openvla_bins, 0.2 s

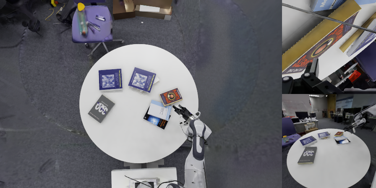R 317 103 1049, -51 -58 63, -78 0 -63, 88. Camera 1168, 0 -10 -99

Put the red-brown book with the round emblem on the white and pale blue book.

143 123 130 123 98 172 255
